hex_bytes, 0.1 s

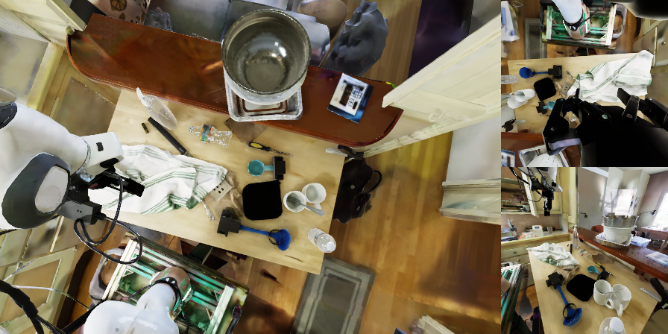R -339 621 13, 4 97 -25, -95 11 28, 87. Camera 989, 0 99 12, 100 0 0

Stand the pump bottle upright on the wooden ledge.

7D68138037F87CB7ED343
